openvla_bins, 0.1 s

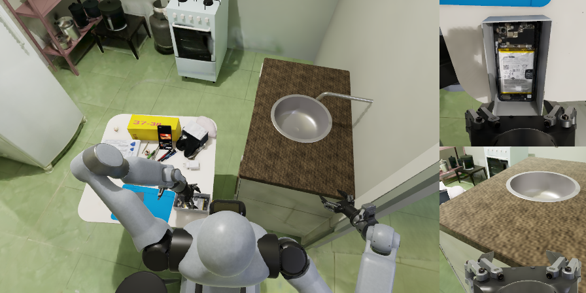R 494 211 1127, -24 -38 89, 96 -25 15, 90. L -108 279 1285, 40 51 76, 11 -85 51, 85. Camera 1311, 0 -52 -86

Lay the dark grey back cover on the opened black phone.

128 128 128 128 128 128 255 127 124 122 129 120 119 255
